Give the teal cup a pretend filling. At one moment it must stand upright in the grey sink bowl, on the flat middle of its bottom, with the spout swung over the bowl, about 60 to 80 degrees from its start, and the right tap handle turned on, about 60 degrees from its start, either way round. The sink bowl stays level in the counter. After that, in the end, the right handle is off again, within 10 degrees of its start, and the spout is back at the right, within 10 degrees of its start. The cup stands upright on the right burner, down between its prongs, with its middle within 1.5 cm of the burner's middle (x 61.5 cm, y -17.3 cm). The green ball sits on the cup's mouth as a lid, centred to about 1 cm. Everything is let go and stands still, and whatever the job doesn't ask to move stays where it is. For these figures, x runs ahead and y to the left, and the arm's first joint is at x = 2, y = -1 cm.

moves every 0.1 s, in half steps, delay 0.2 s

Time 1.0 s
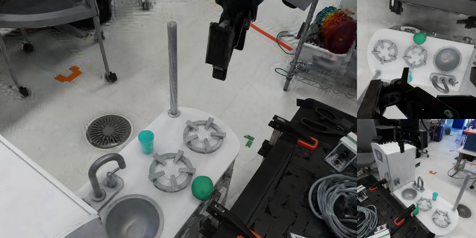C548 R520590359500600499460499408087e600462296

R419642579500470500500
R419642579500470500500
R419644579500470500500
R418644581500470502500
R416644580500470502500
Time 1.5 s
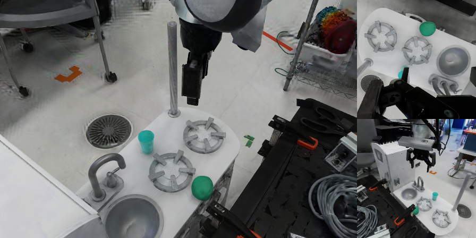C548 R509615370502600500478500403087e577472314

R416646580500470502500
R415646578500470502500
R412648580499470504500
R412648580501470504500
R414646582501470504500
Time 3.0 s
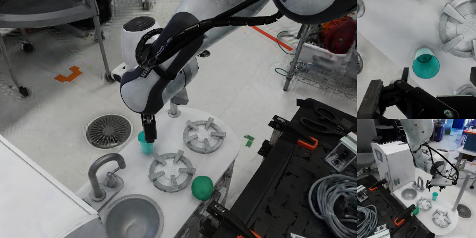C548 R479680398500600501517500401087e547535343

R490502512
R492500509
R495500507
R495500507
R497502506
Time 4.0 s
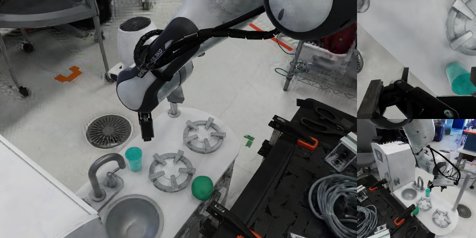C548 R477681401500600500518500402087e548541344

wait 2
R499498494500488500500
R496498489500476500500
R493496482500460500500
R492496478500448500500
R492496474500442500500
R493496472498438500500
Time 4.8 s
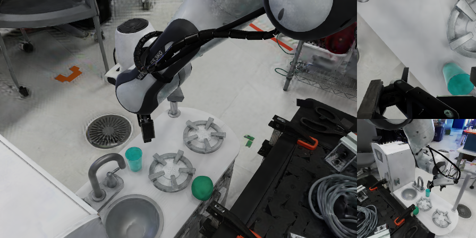C548 R476681400501600501531500405087e548541344

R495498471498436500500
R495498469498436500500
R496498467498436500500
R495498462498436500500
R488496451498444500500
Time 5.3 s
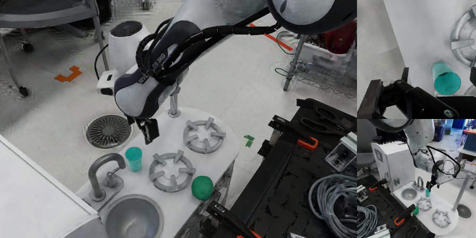C548 R473681396500600501566501425087e548541344

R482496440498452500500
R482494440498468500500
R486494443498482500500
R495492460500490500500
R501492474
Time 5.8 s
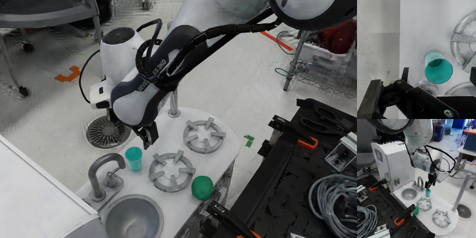C548 R469681389500600500585500448087e548540344

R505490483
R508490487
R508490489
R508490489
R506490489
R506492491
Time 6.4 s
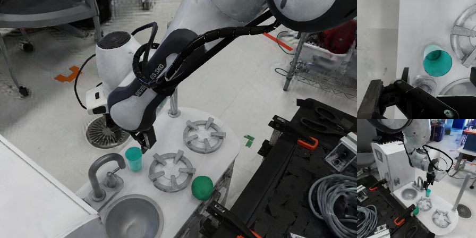C548 R468681386500600500587500450087e547540343

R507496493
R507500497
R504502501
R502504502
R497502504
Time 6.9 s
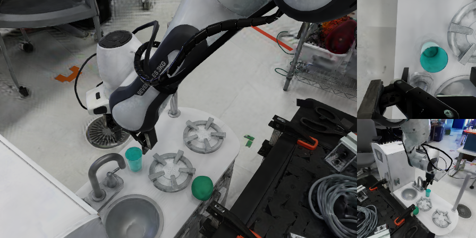C548 R469680384500600500587500451087e547537343

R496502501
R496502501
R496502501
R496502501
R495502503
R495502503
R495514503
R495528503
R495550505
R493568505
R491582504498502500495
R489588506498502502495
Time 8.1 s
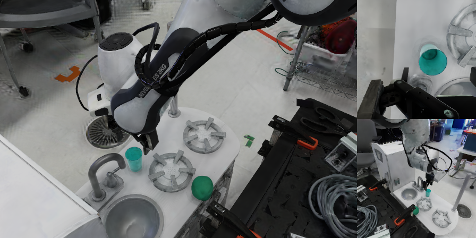C548 R470683385501600501587500451087e547540343

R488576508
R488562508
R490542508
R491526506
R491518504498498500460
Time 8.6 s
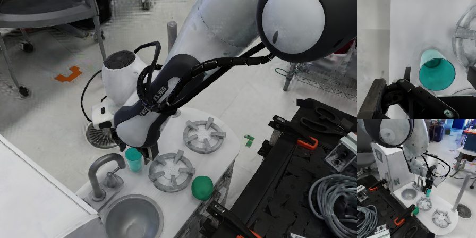C548 R469693385500600501587500450082e546549342

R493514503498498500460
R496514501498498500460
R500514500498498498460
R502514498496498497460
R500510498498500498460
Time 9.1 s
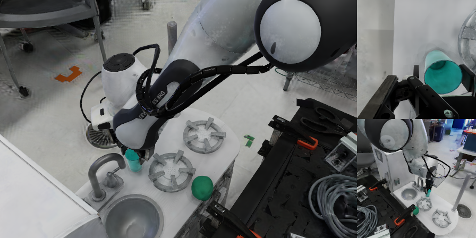C548 R468694386499600501587501450055e546552342

R502510498498500500460
R502510498498500500460
R503490496498504502460
R503470496500508502490
R510428490500520502490
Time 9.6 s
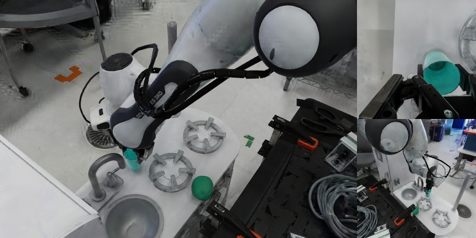C548 R468694386501600501587500451049e546552341

R515384484500530500490
R554382451500536500490
R594394417500540500490
R626428378500542498490
R641454351498544498490
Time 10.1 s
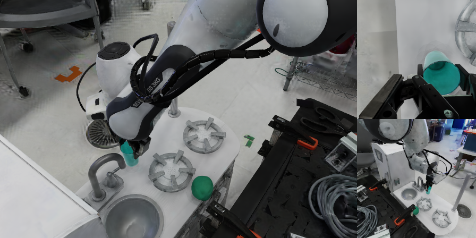C548 R467686385499600501580501440049e545545341

R600468331498546498490
R552472324498546498490
R493478336500546498490
R454486351502544500490
R449518389504542501490
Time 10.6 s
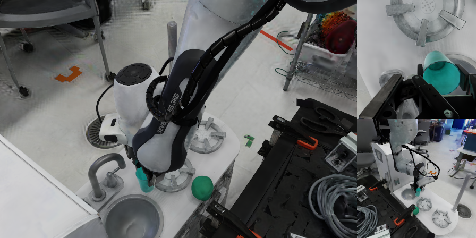C548 R479685360501600499563499422049e542529335

R457548423504540501490
R477580467504536503490
R493604495504532503490
R502600511504526503490
R499588514503520505490
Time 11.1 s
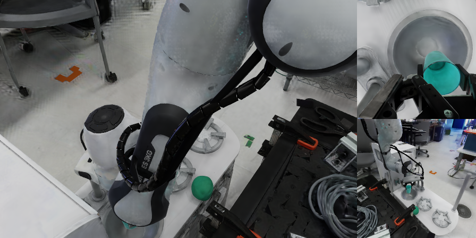C548 R470694339503600499542498409049e533535321

R492566511503514507490
R489548506503510507490
R487526504501508506490
R489508504501506504490
R491498503501506504490
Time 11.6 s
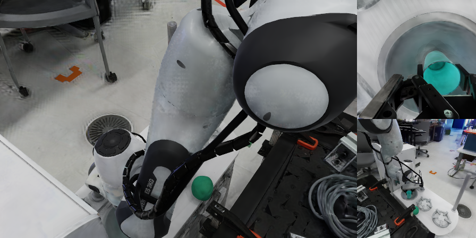C548 R471707341503600499537499407049e533548320

R493492503501506504490
R498490500502506502490
R500490500502506502490
R500492498
R502492498
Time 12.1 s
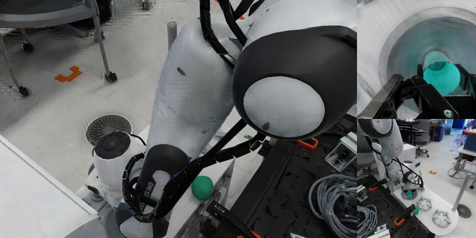C548 R470709341501600500536499407049e533551320

R504492499
R506494499
R508494499
R508492499
R506492499
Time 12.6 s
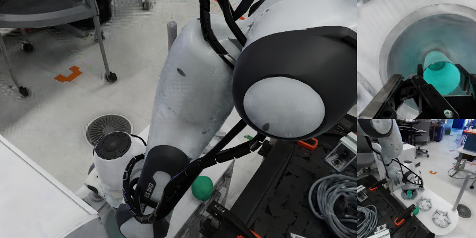C548 R469709341500600500534500406049e533550320

R504492501
R502494500
hold
hold
hold
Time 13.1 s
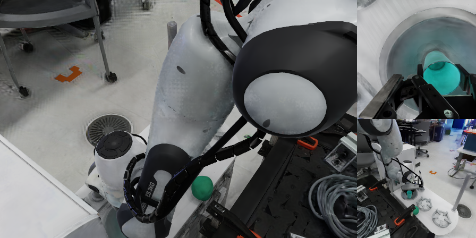C548 R470708341500600500534500406049e533549320

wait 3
R497508504
R497514506
R495520507
R493524507
R493524507
R491524506
R491522506500500500530
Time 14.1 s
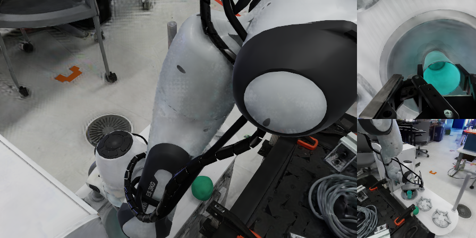C548 R471708341501600501534500406049e533549320

R491522506500500500530
R491520506498500500530
R491520504498500500523
R491516504498500500514
R491512504498500502505
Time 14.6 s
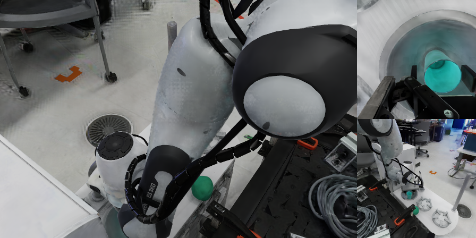C548 R471709342501600501534500406070e533550320

R491486503498498502500
R494462501498496502500
R496416497498492500500
R499374494498488500500
R508334491496484497470
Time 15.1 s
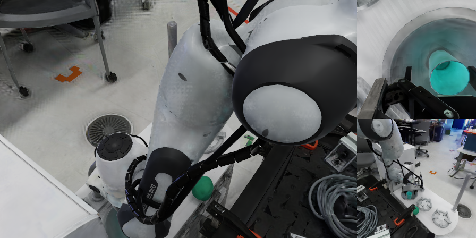C548 R469710343500600501535501406080e533551321

R521308487494482497470
R529298495495482495460
R536296500495480495460
R532310524495480495460
R525324543495480495460
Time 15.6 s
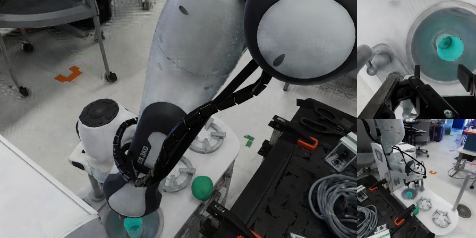C548 R464683347498600503543503410048e535531323

R506358570495480495461
R488386591494478497470
R467432604496478497480
R445468612496480499489
R446520586496484499500
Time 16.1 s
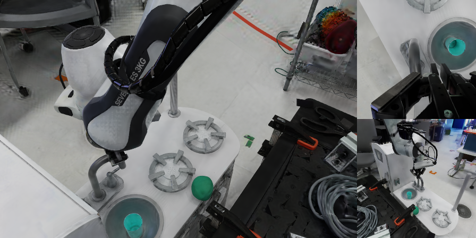C548 R462659362500600502551501414006e541516328

R447566558496486501500
R467596516496488501500
R482606487496490501500
R505576460498488502500
R518538444497486504500
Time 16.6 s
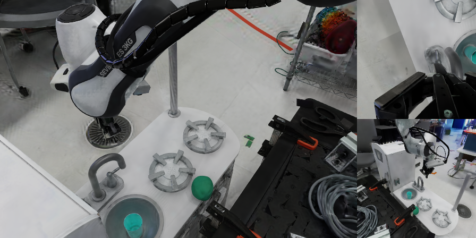C548 R457666377502600501557499418000e542527334

R523506429499482506500
R531488416499480506500
R531480406499478504500
R530472400499478504500
R523468409499480504500
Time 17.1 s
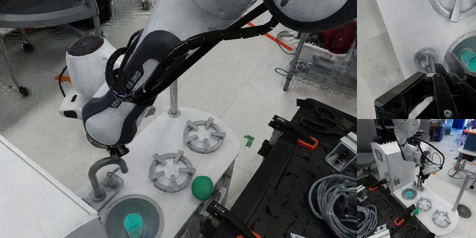C548 R460674370502600501563499422000e541532334

R517468420499482504500
R512470433500486502500
R510472443500488502500
R511474472495492507514
R515476497490494512500
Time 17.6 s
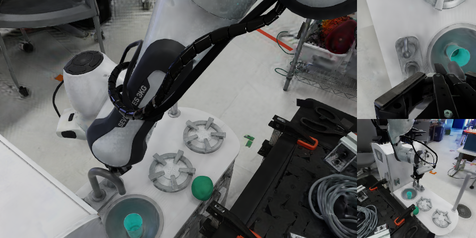C548 R461674358502600501570499428000e540527331

R517484540480498523516
R516494572470500529507
R502518592463504536526
R484542601458504541522
R463572560467504535523
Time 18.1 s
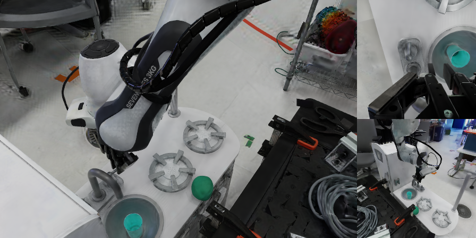C548 R464673367494599491571498429021e546530340

R448592519475502524514
R441592477485500516505
R437580454492498511500
R445556456495496507500
R455536466497496506500
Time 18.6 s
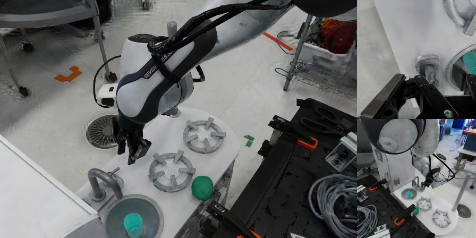C548 R463688376481596478569497427044e556548351

R465514478497498506500
R472500485497498506500
R476494486497498506500
R479490484497496506500
R479490480495496503500
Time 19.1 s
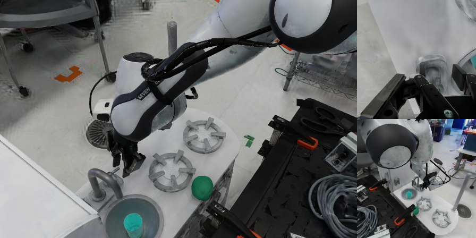C548 R460693374480595478568498427044e553556348

R480490476495496503500
R483490481
R488494486
R497496493
hold
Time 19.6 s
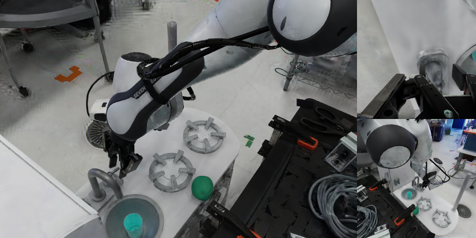C548 R457693372479595476569498428044e553556347

R506498503
R506498503
R506498503
R506498503
R504498503
R504498501
hold
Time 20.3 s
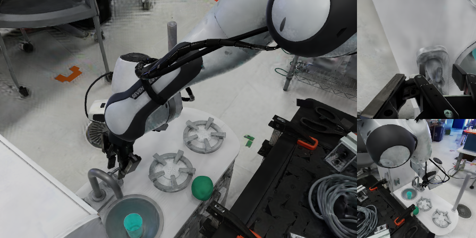C548 R457692372478595476569498428044e552556347

hold
hold
R502498498500500500460
R502500498500500500460
R502500498500500500460
R502500498500500500469
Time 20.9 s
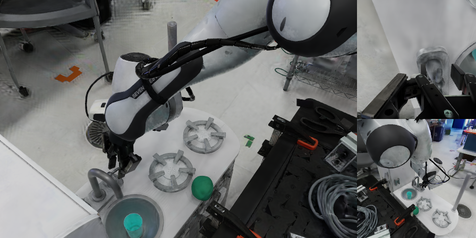C548 R457692372478595476569498428031e552556347

R502500498500500500478
R502500498500500500487
R503500496498510498492
R505500495496520497492
R505500493495538493491
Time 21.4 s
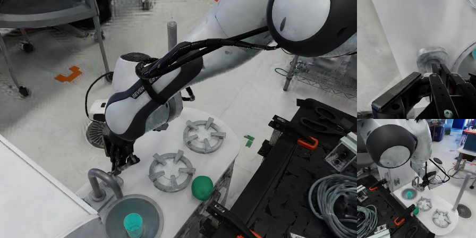C548 R457692372478595476569497428009e552556347

R508500489493552493491
R508500489494560491491
R506500489494562491491
R506500487494564489491
R504500487494564489491e475468479
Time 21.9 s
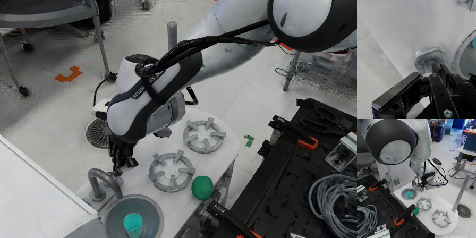C548 R458692371476594476551491414009e552554347

R504500487494564489491
R502500486494564491491
R500500488494566491491
R500500488491566492491
R498500487491564492491
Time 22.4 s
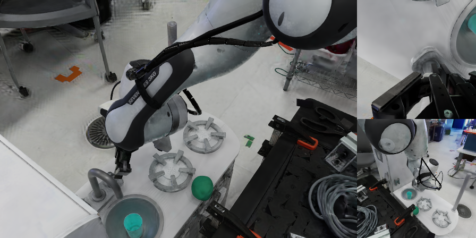C548 R459692369474594480514483403009e549550345

R498500489493562493491
R497500491495552493491
R497500493497542495491
R497500495501528496491
R498500500500518498491
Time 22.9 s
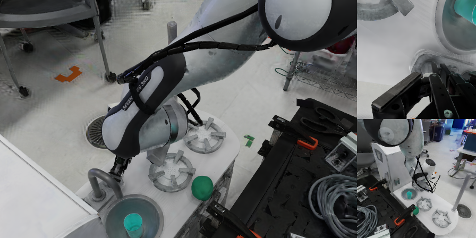C548 R458692367472594483479477405009e546547342

R498500500502510498491
R498500500502508498491
R498500502504506499491
R498500502504506499491
hold
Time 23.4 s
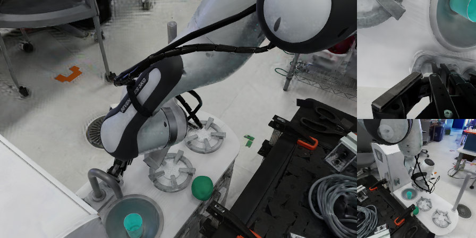C548 R458692367471594484472476407009e545547341

hold
R499500504504490503491
R499500506506478503491
R500500510507460505491
R500500512511446508491
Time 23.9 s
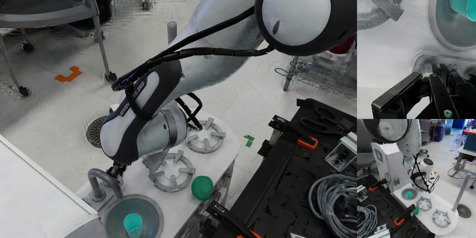C548 R458692366472595486471477407009e544546340

R499500514511436508491
R499500514509432508491
R498500514505430507491
R498500514504430509491
R496500511504430509491
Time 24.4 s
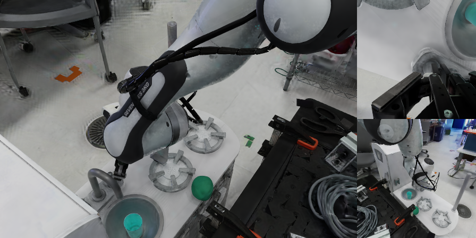C548 R459692368473595486501486401009e546547341

R496500511504428509491
R494500511504428509492
R494500511503428509491
R492500509503430509491
R492500509503432509492
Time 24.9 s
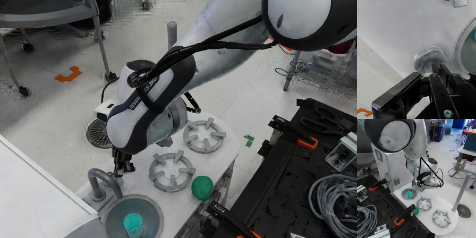C548 R458692371476595483543495410009e549550345

R493500507501442508491
R493500505499452506491
R495500503497468506491
R496500501495478503491
R498500500493486503521
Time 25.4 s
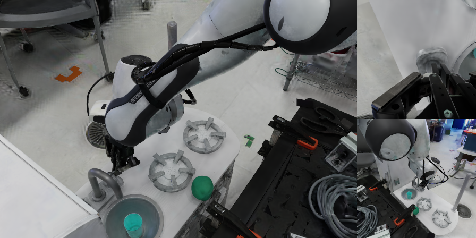C548 R457692372478595480568500427009e550553346

R498502500494488501521
R498502500494490501521
R499502506496492501512
R501488514496496501500
R507476518
